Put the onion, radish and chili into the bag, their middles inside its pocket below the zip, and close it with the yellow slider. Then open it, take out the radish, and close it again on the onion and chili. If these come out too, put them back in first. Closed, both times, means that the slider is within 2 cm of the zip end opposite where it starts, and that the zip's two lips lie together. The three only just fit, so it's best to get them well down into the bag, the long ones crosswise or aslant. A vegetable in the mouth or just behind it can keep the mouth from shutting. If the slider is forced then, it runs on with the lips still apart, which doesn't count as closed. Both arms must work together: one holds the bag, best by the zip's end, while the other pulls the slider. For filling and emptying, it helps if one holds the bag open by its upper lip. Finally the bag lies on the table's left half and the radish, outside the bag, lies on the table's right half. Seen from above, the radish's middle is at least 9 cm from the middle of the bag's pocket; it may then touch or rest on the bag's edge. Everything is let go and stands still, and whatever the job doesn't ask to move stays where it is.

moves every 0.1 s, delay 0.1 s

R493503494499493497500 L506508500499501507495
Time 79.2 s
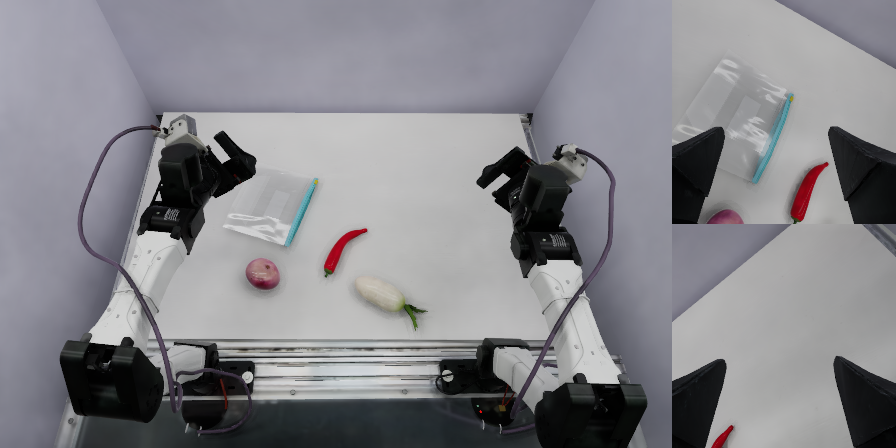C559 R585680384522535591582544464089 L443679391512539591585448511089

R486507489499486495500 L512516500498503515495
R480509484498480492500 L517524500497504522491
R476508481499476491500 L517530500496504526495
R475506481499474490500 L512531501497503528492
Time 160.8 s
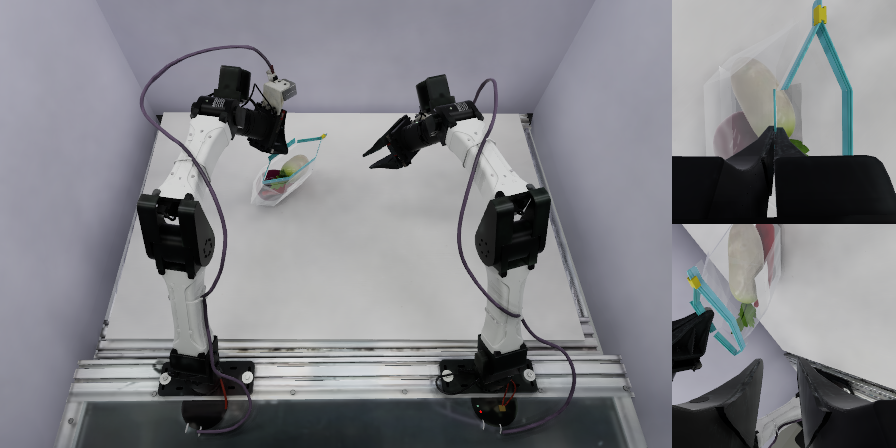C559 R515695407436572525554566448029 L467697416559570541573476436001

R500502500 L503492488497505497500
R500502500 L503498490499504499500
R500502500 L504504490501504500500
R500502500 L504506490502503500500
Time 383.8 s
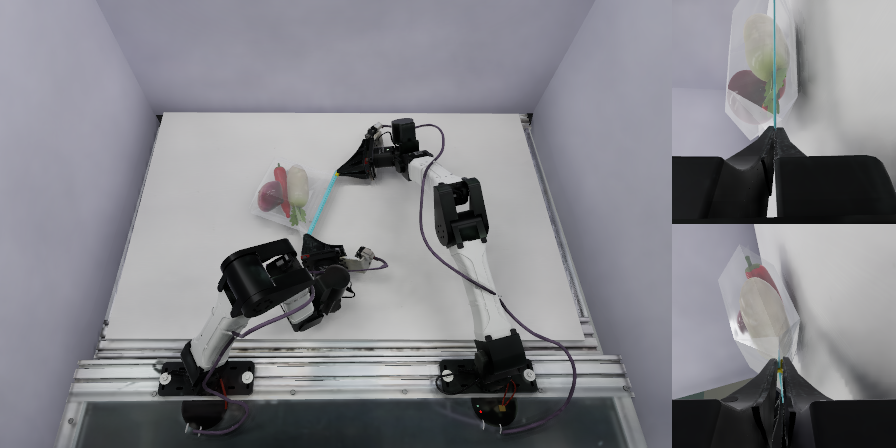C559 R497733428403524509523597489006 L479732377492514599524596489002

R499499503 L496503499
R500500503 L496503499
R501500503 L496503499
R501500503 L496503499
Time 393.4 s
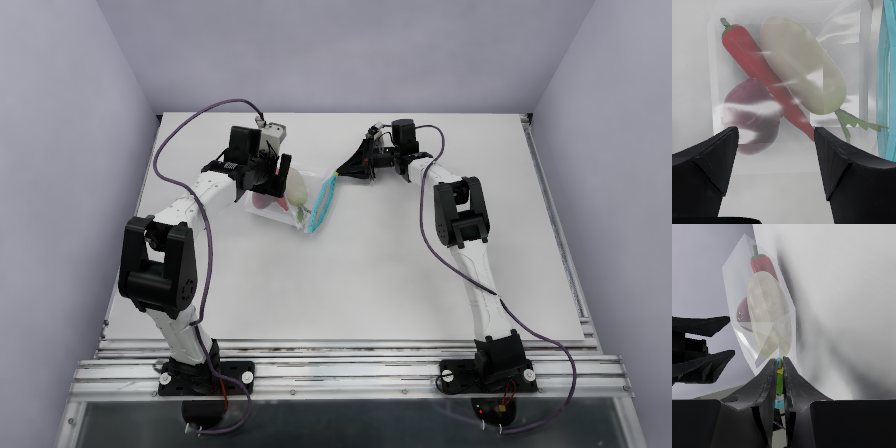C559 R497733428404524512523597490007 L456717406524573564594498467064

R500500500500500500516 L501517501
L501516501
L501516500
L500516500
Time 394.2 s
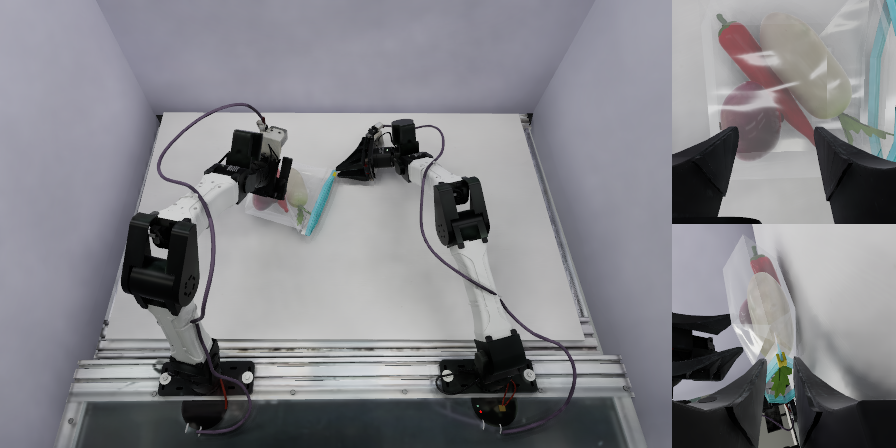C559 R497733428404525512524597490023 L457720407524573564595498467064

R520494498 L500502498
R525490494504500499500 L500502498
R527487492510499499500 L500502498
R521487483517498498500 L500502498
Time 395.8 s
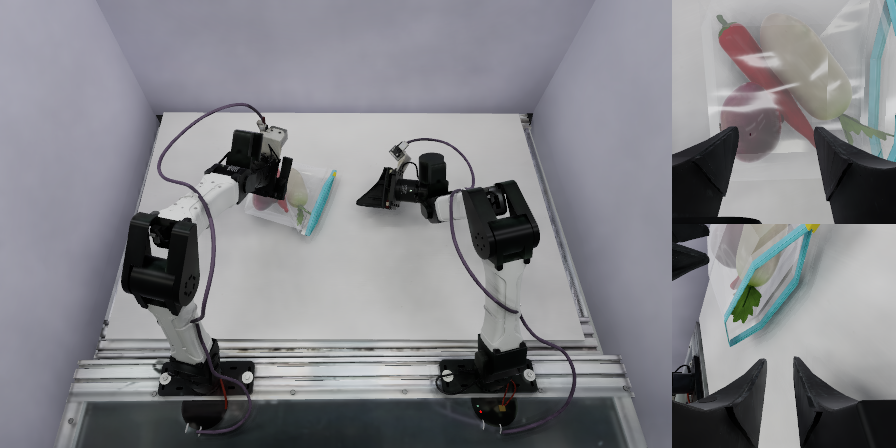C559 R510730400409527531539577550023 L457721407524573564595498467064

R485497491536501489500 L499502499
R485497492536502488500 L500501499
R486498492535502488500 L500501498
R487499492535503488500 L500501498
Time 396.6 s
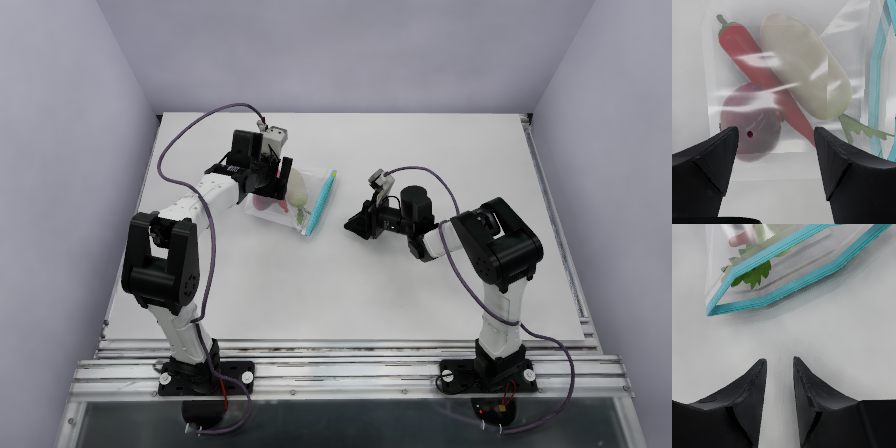C559 R502733387414528543551532580023 L457721407524573564595498467064

R495491506522503496500
R495491506519503497500
R495492505517502497500
R494494501516502497500
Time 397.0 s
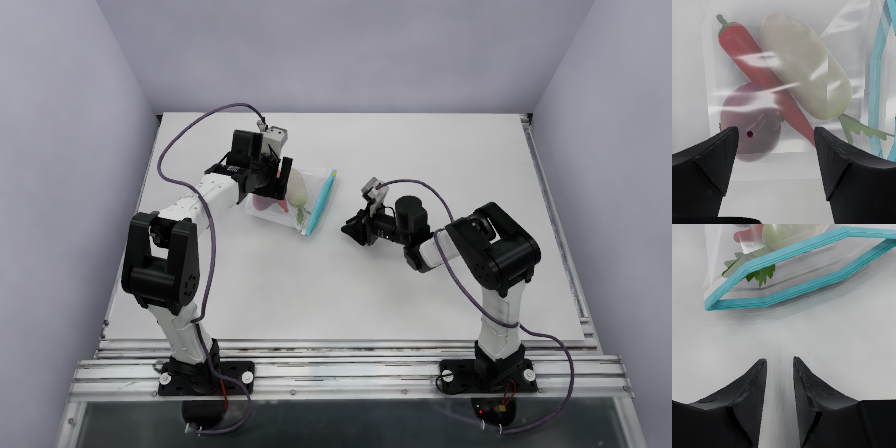C559 R501733386417526549554517583023 L457721407524573564595498467064

R492494499516501497500
R492493499517501497500
R494492502515501498500
R496492504512501499500
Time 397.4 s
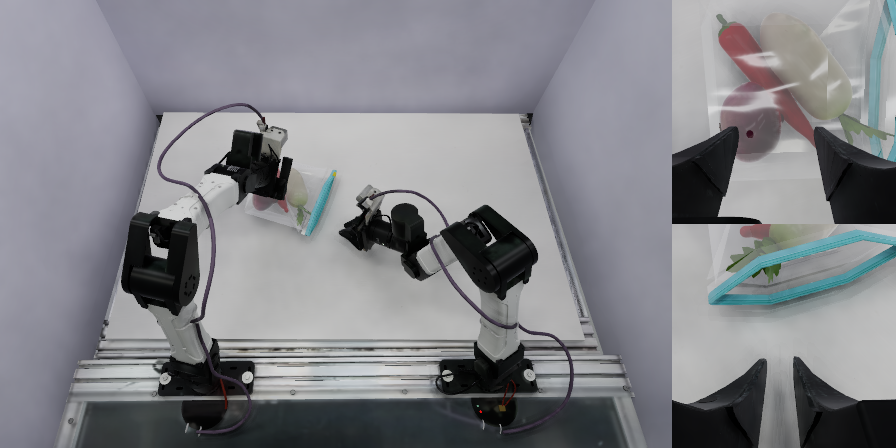C559 R499733384417525550553508584023 L457721407524573564595498467064

R497492506509501500500
R498492506507501501500
R497493505506501501500
R497493504506500501500
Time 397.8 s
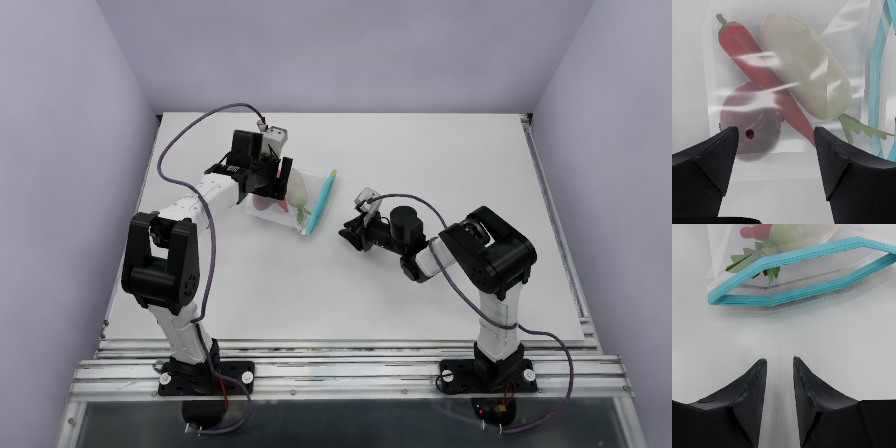C559 R499733384418524552554503584023 L457721407524574564595498467064

R497494503505500501500
R497497502503500501500
R498500501
R499502501
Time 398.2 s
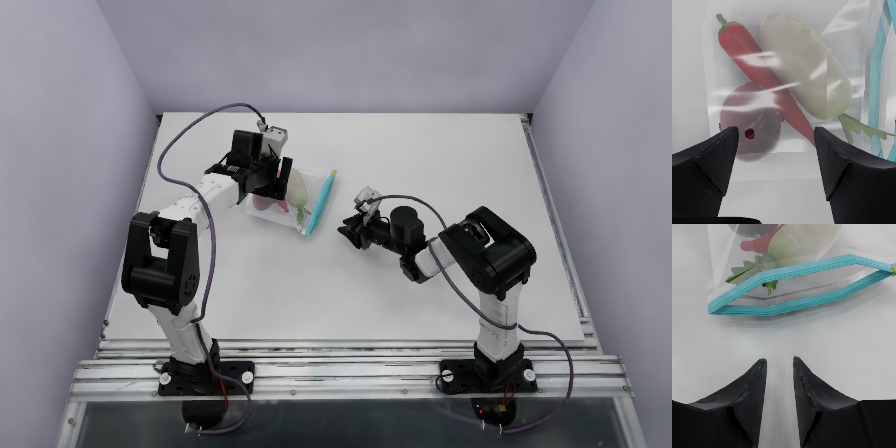C559 R499730385418520553554500584023 L457721407524574563595498467064

R500504500
R500505500
R500505500
R501505500
R500505500
R500505500
R500504500
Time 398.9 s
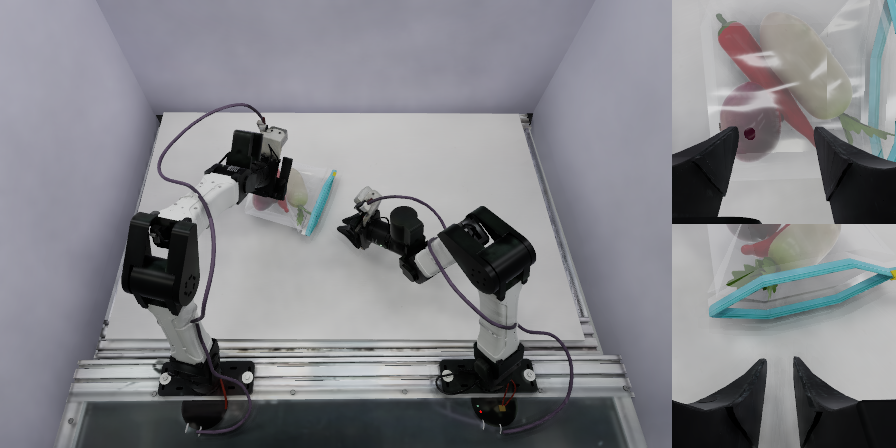C559 R499731385418520553554500584023 L456721407524574563595498467064

hold
hold
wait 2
R492503503501503502500
R483506505503505504500
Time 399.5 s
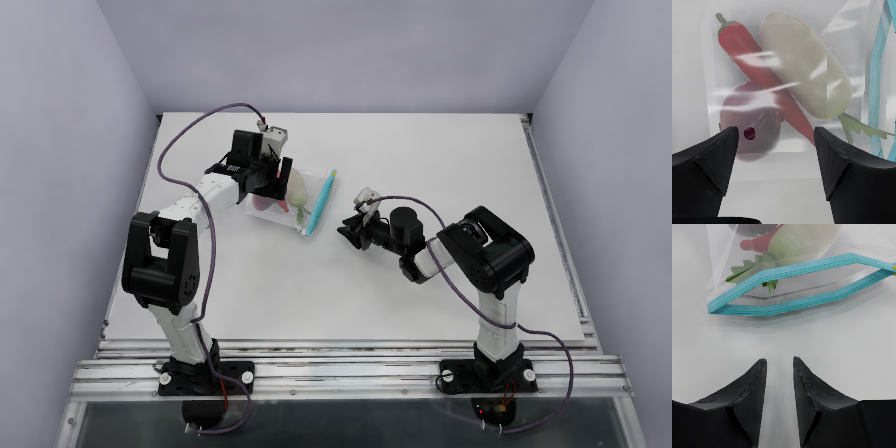C559 R499731385418521553554500584023 L456721407524574563595498467064

R476507507504507505500
R473502510505508507500
R477493515506509508500
R480487519507509509500
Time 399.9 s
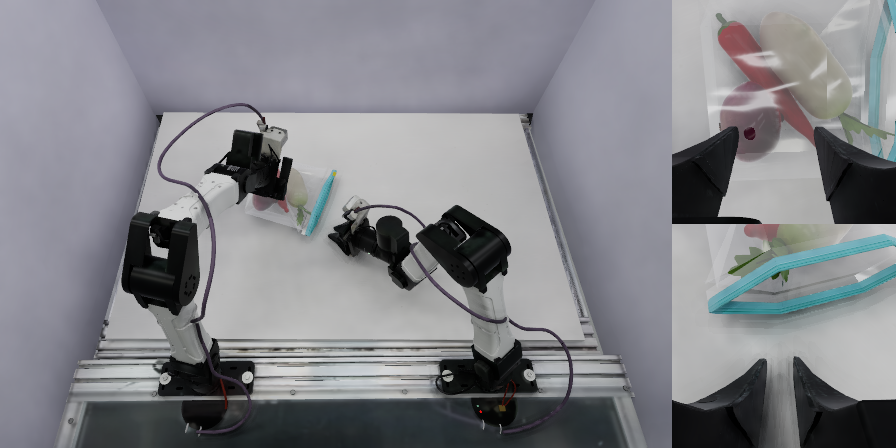C559 R491738385420520557558500582023 L456721407524574563595498467064

R483486519505507507500
R485488517504505506500
R485489516503503504500
R486492515502502503500
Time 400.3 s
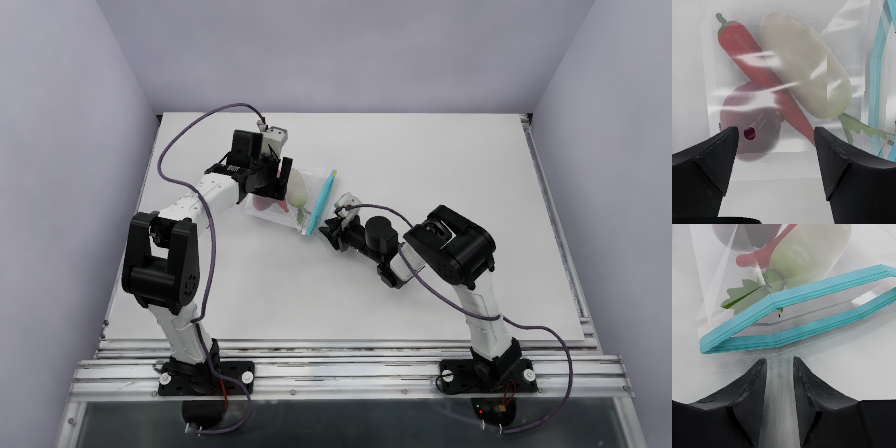C559 R486737389422515561562499579023 L456721407524574563595498467064

R490496510
R491499507
R492502505
R491503506
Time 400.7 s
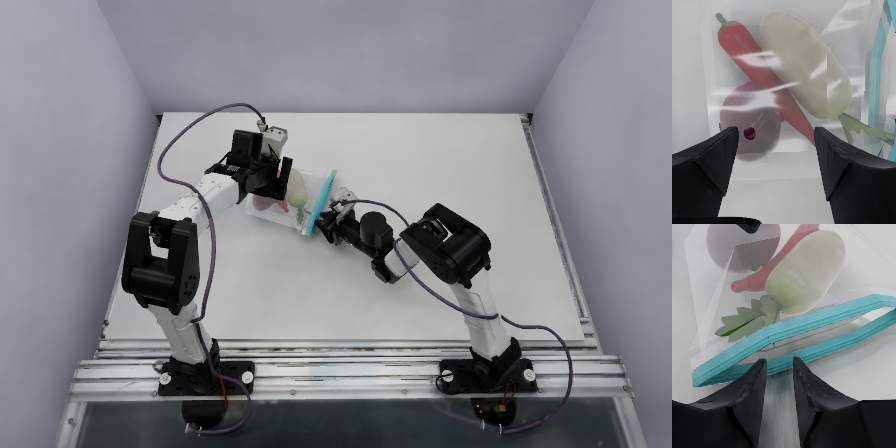C559 R483735393423512562563498578023 L456721407524574563595498467064

R492502505
R493503505
R492502505
R492500505
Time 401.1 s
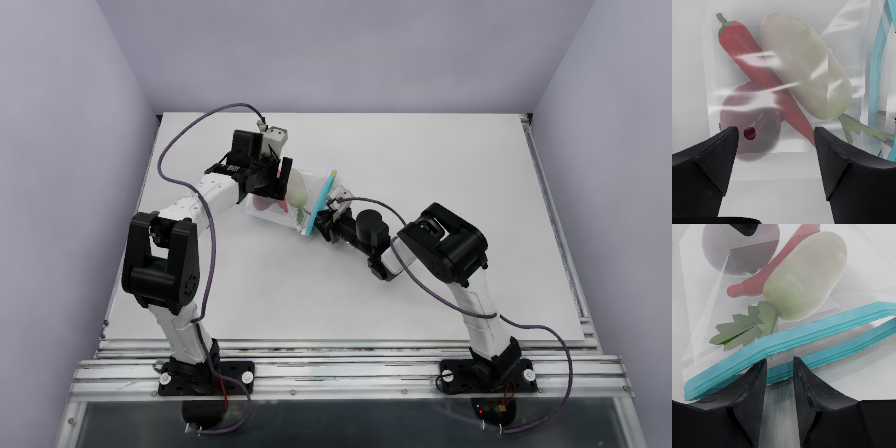C559 R482736394423513563563498578023 L456721407524574563594498467064

R493499503
R494497501
R494495500500499502488
R494495501500499502488
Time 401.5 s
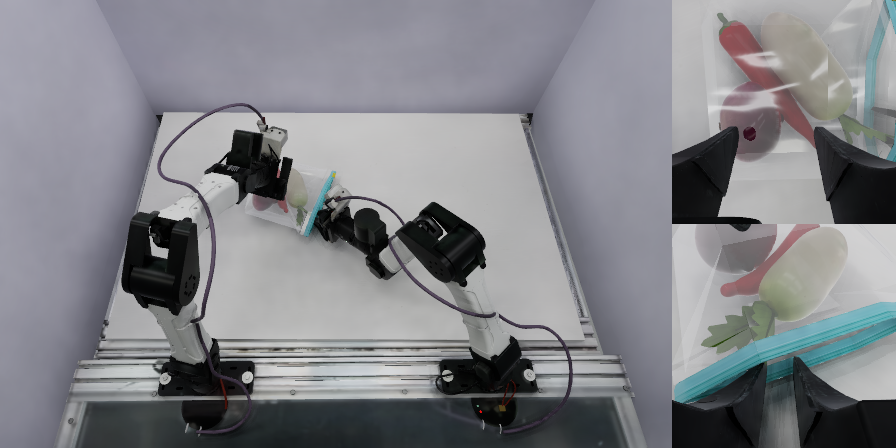C559 R481737395423514563563499578021 L456721407524574563594498467064

R495495500500499502491
R496497500
R497498500
R497498500
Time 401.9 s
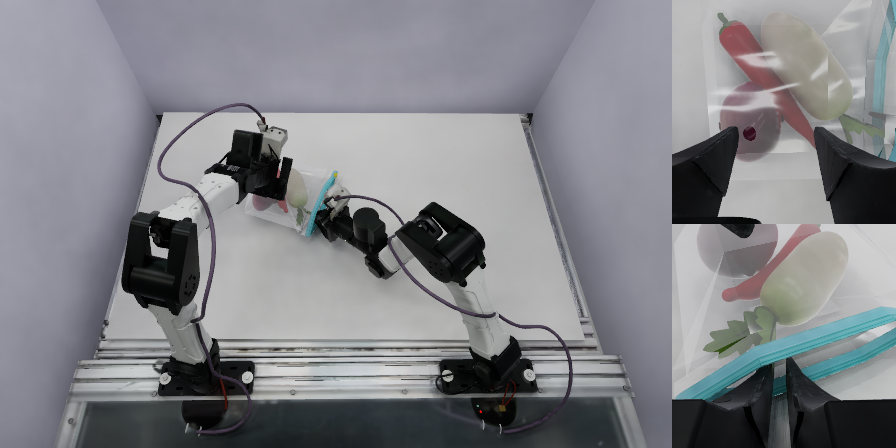C559 R480736395423513563563499578012 L456721406524574563595498467065

R498498500500500501488
R498498500500500501488
R499498499500500500494
R501501499
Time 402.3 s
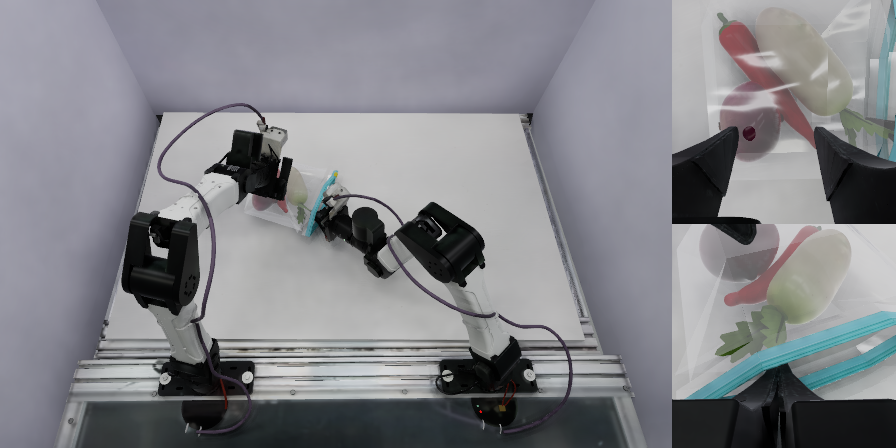C559 R480735396423512563563500578000 L456721406523574563595498467065

hold
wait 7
R507501494
R513501490
R517500486502499498500
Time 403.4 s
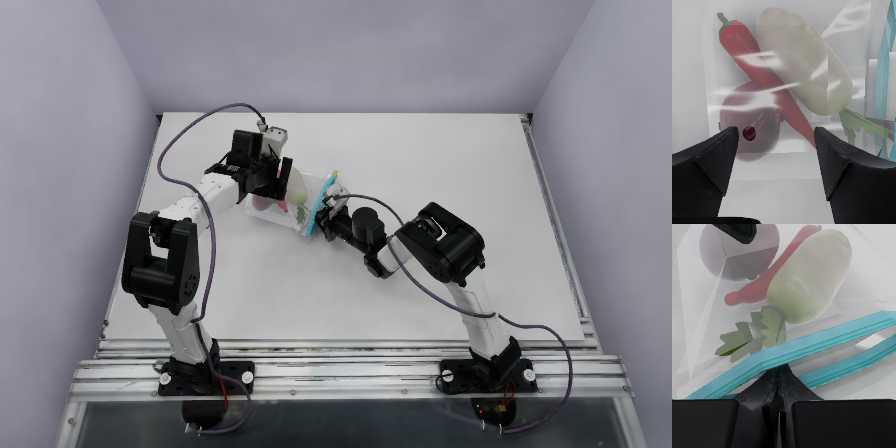C559 R480736395423513562563500578000 L456721406523574563595498467065

R519493486506500498500
R513485493507500499500
R512484494512499496530
R510482496516498494530
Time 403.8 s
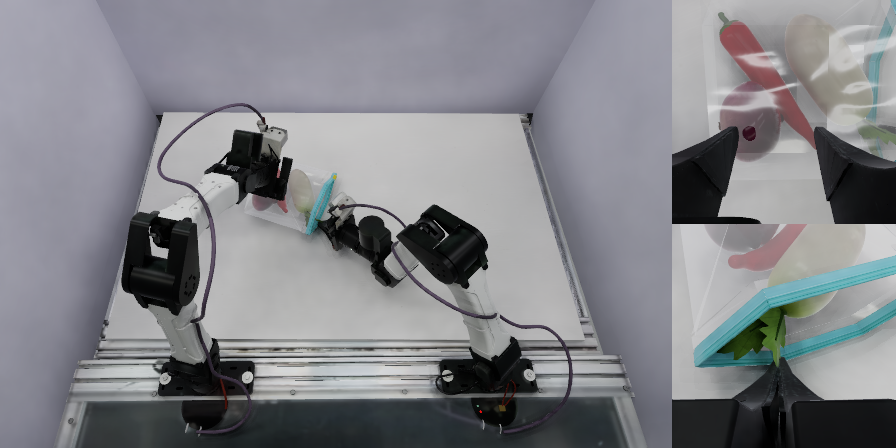C559 R484739390423516562563498578002 L456721406524574563595498467065

R509482497515499495526
R508479498518498494500
R507478498519499493500
R508478498519499493500
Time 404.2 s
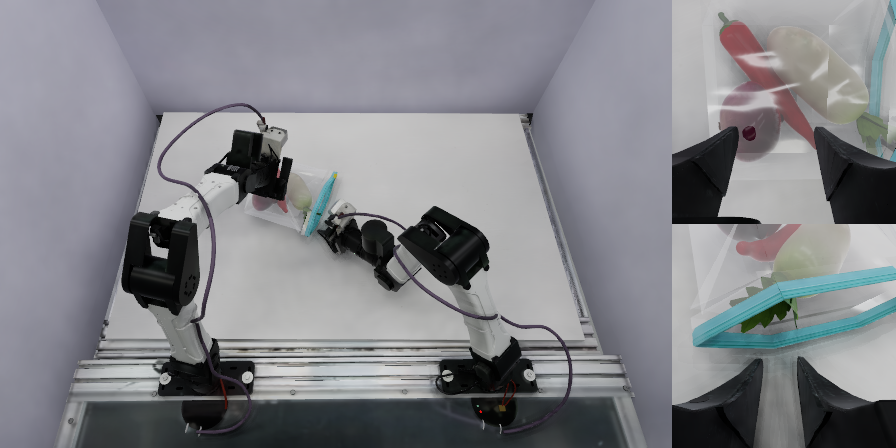C559 R487739388423516562559483579030 L456721406524574563595498467065

R508477498520499493500
R509477499521499493500
R510477500521499493500
R508478501516500495500
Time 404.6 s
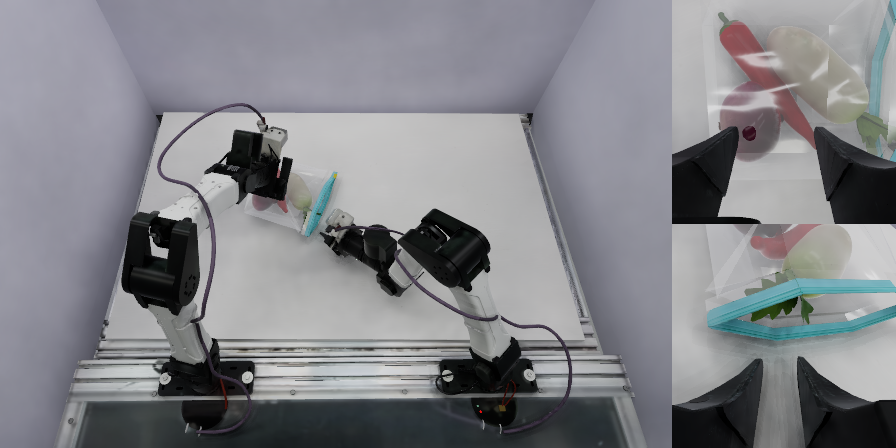C559 R488738386422515561554467577030 L456721406524574563595498467065

R505478503512501498500
R503479504509501501500
R503481504507501502500
R504484504505501502500
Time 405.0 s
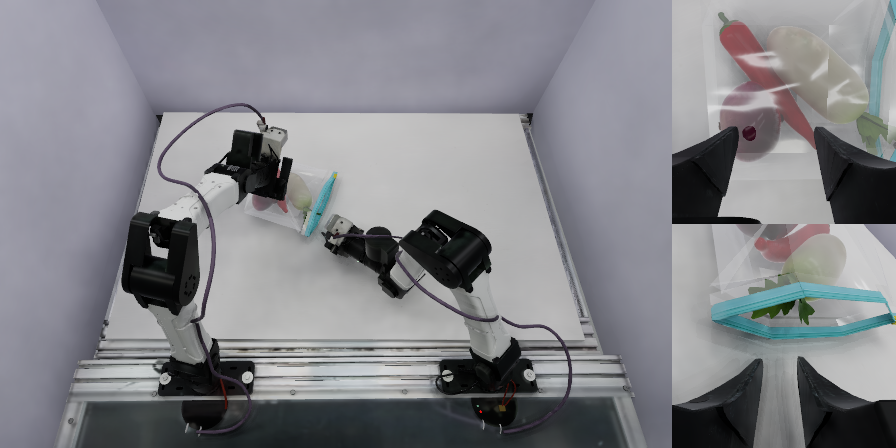C559 R489736386422513561552460575030 L456721406524574563595498467065

R504485503504502502500
R504486503504502502500
R503489503503502502500
R502494503
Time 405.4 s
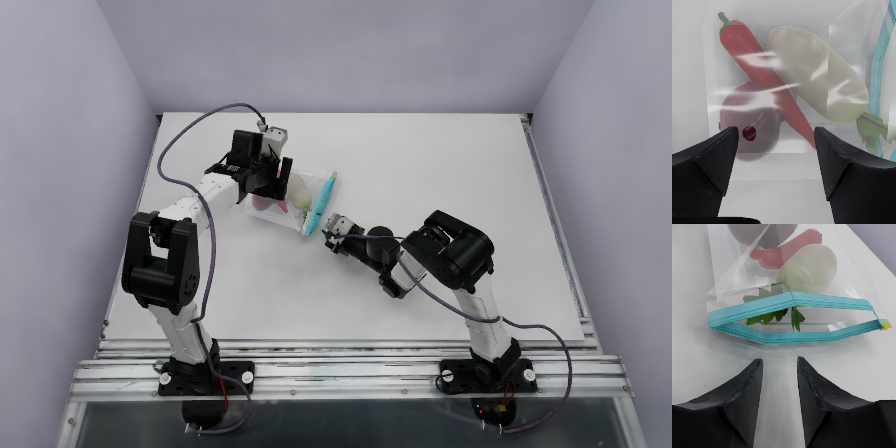C559 R489733386422510562553458574030 L456721406524574563595498467065

R502500501
R502503501
R501503500
R500502500
R500502500
R500502500
R500502500
R500502499
R500502500
R500502500
R499498502502500493500
R497493503504501486500
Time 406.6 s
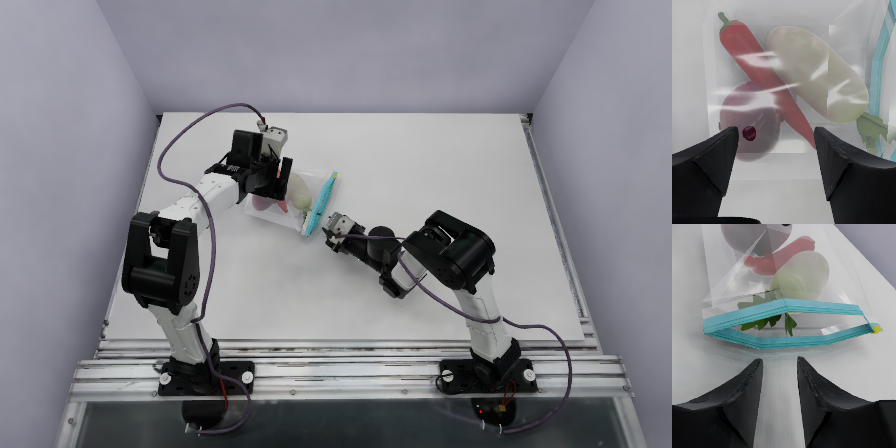C559 R489732387423509563554457573030 L456721406524574563595498467065

R495491506505502483494
R493488508506502483494
R488494510504501487495
R489504510501501490500
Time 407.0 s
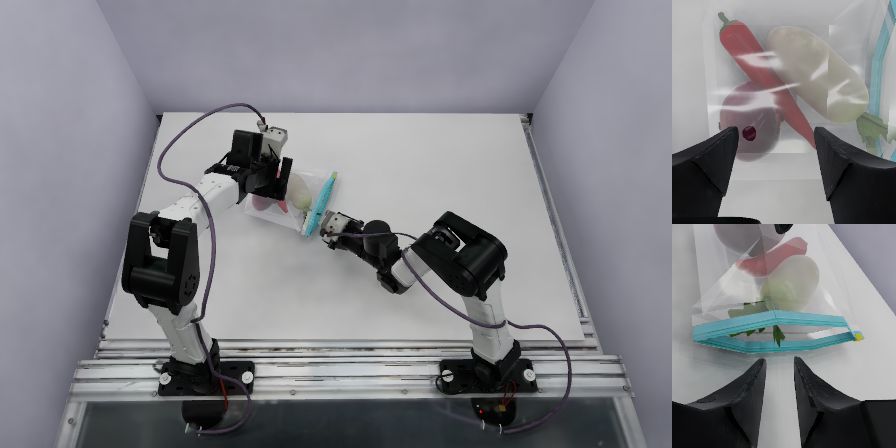C559 R488728389425514565549446569024 L456721406524574563595498467065

R491508507499501493500
R491508507499501495500
R490508506499500497500
R488509506499500497500
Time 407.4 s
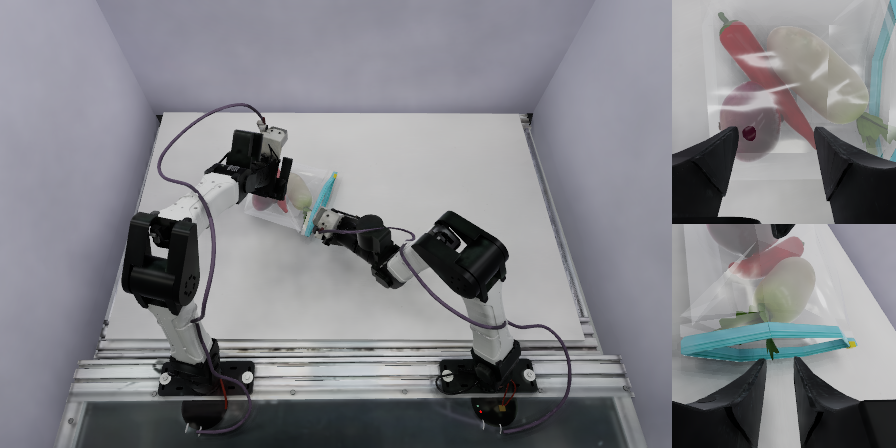C559 R487727391427517566548444567024 L456721406524574563595498467065

R490510505498499497500
R490514504498499497500
R490514504497499497500
R490513504498499498500
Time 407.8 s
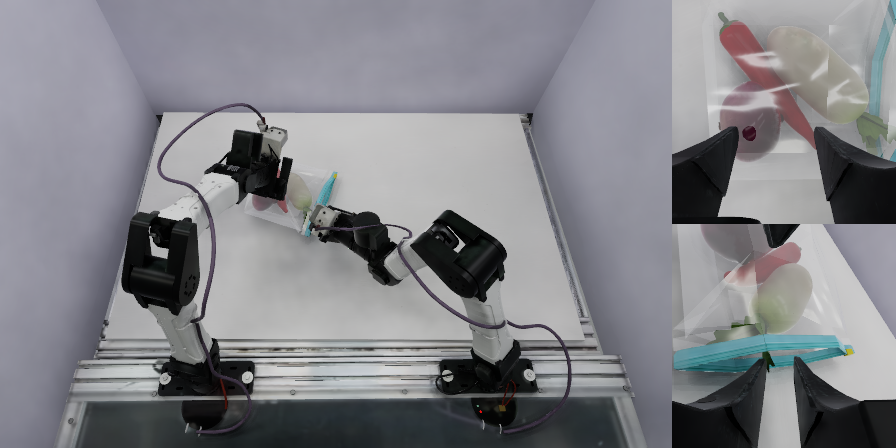C559 R485727392427517566548443567024 L456721406524574563595498467065

R491513503498499498500
R493512501498499498500
R494511500498499498486
R494509500498499498486
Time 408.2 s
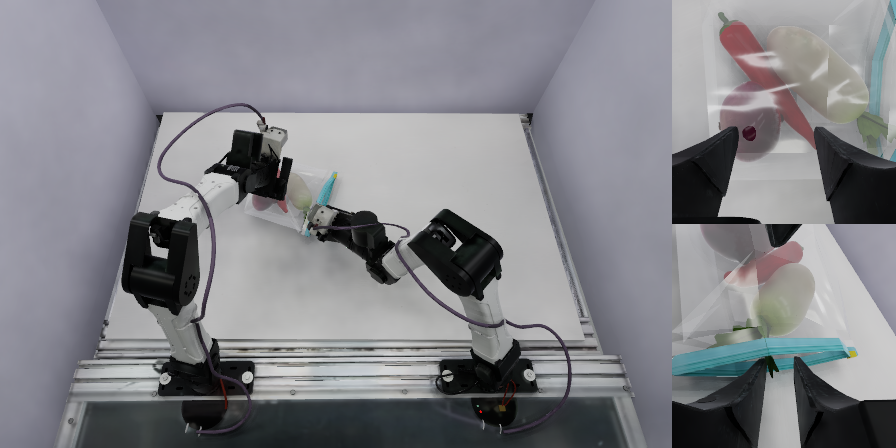C559 R485728393427517566548443567022 L456721406524574563595498467065

R494509500498499498490
R495509500
R496508499
R499505499
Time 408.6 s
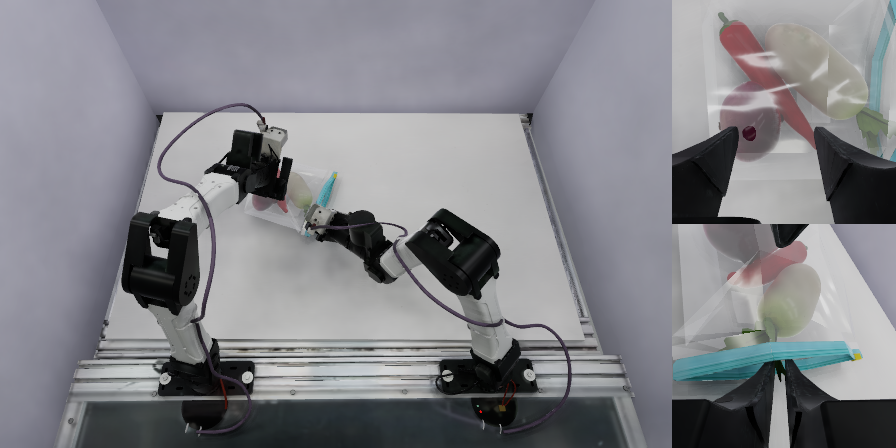C559 R484729393427519566547444568010 L456721406524574563595498467065

R499501500500500499489
R500498500501500500489
R500498500501500500495
R500498500
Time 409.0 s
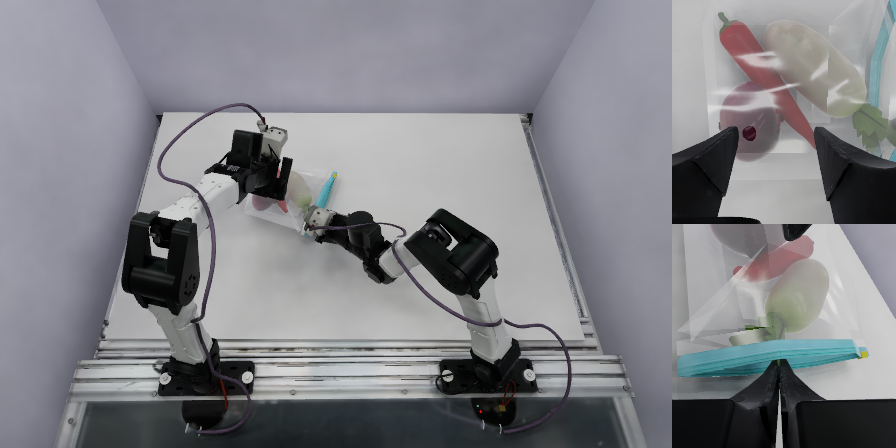C559 R483731393427520565546444569002 L456721406524574563595498467065

R500498501
R500498501
R500498500
R500498500
R500498500
R500498500
R500498500
R500498500
hold
hold
hold
R500498501
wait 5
R504499501497497504499
R509499501494495507499
R513500502492492509499
R514501500490490511499
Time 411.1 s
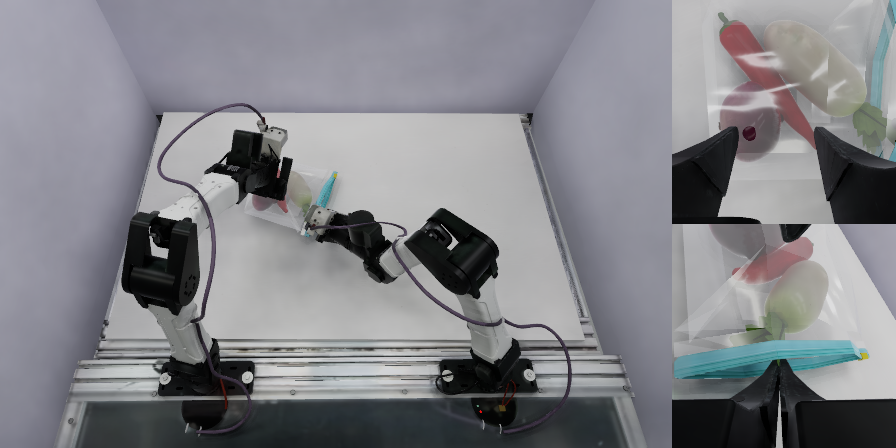C559 R484730394426519564546445570001 L456721406524574563595498467065

R516502497488489511499
R515502494487488512499
R514503491486487511499
R514502490486487511499
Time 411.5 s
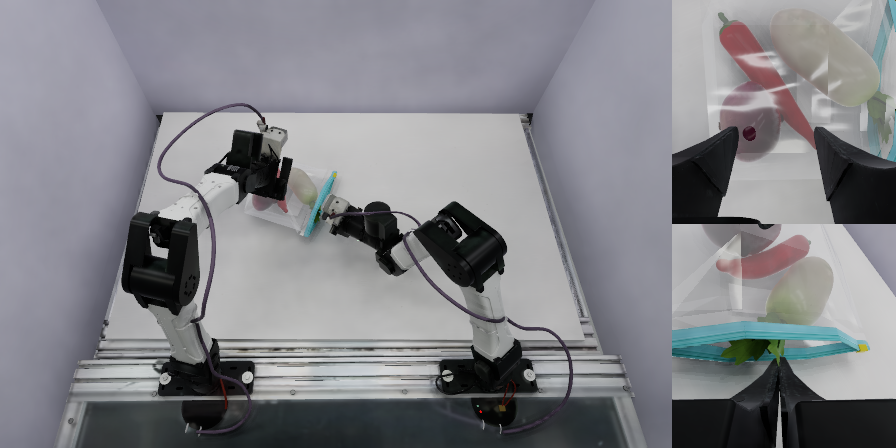C559 R489730396420517557546456577001 L456721406524574563595498467065

R514503489485487510499
R514504488484487510499
R515505486484487509499
R517505484484486508499
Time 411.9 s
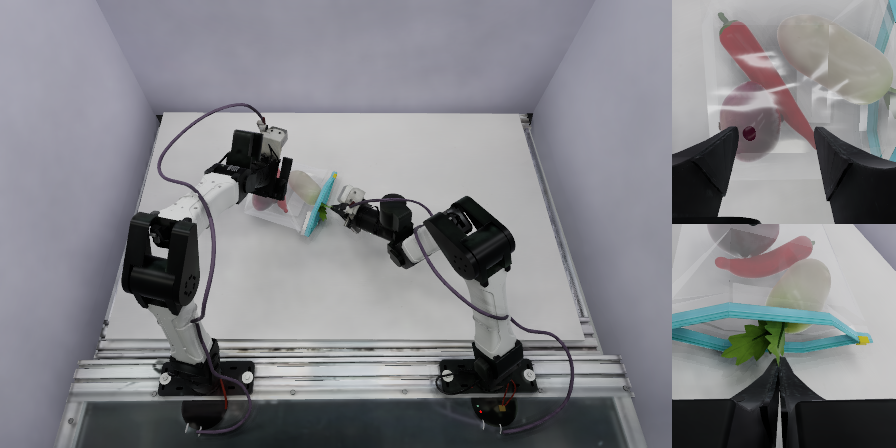C559 R494729397413513547542470586001 L456721406524574563595498467065

R519506481484486507499
R521507479484486507499
R523507476484487506499
R524505473485487506499
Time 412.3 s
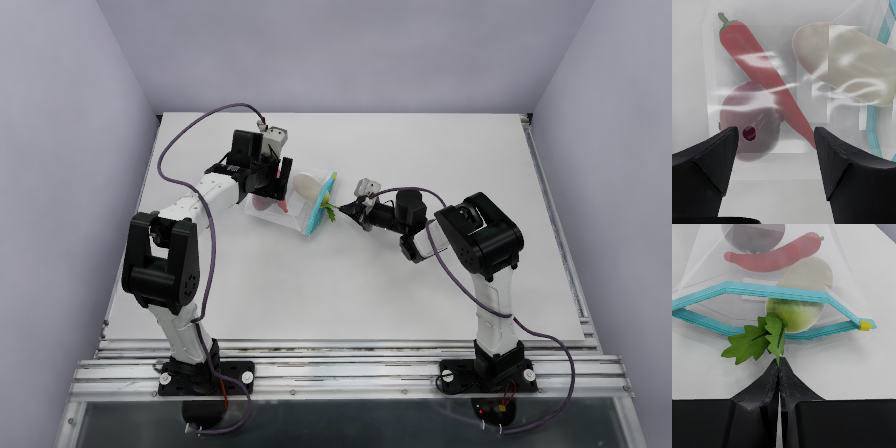C559 R499730396409512539537481591001 L456721406524574563595498467065

R526504470487489504499
R527501469489491504499
R529497468491493503499
R530493468492495503499
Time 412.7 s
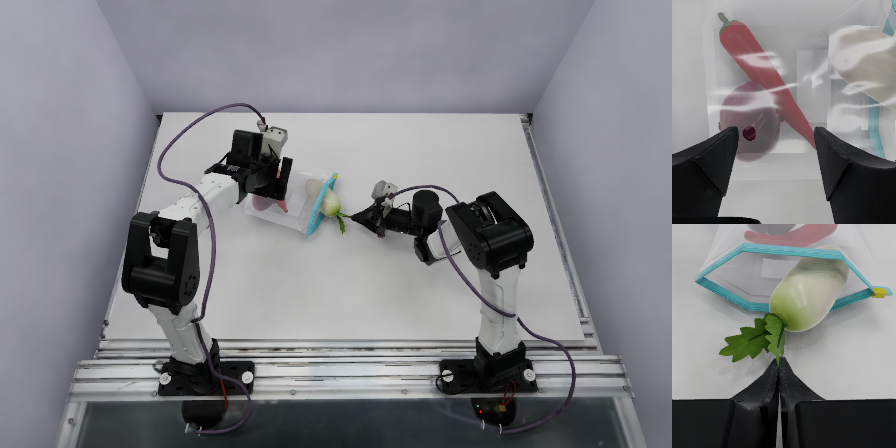C559 R508732389406513532531493595001 L456721406524574563595498467065

R533493467493497503499
R534494466493498503499
R534494468494501503499
R532494471495502502499
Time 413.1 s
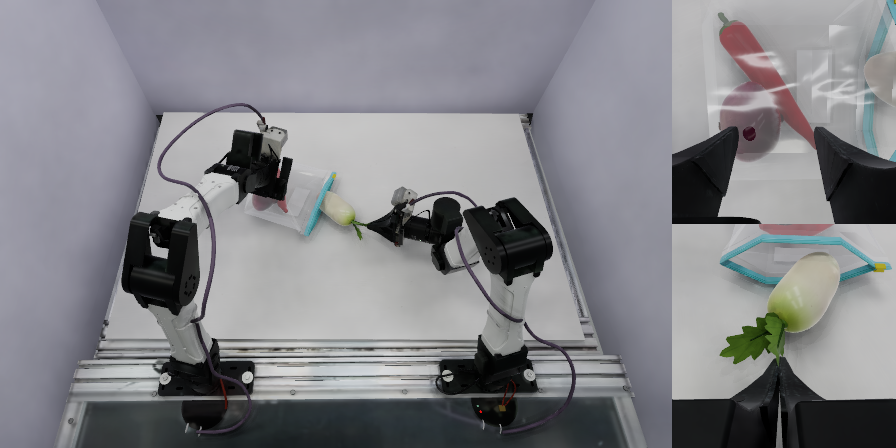C559 R517730383406512532532497595001 L456721406524574563595498467065

R527493475496503502499
R522493480497503502499
R518495483497503501499
R516498485496503501499
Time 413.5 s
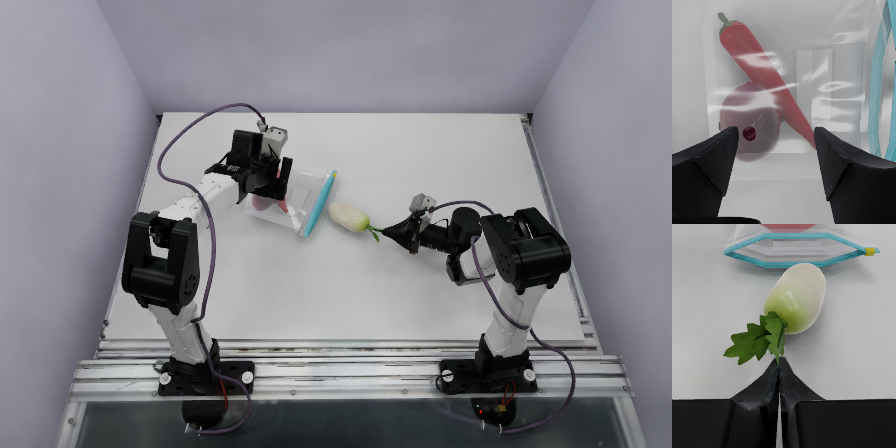C559 R526728378408511538538497593001 L456721407524574563595498467065

R514498486496503501499
R513499487496503501499
R511501488496502501499
R511501488495503501499
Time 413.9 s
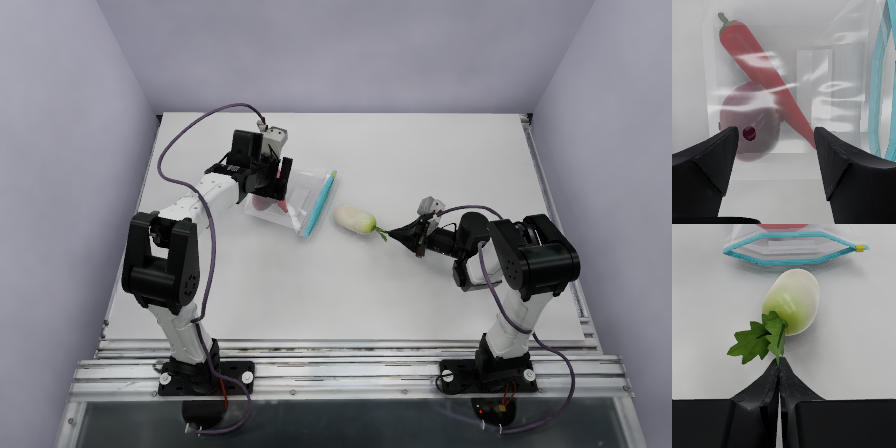C559 R529726376409511541540497591001 L456721406524574563595498467065

R511501489495503501499
R510502489495502501499
R507502492496502501499
R505504492496501500499
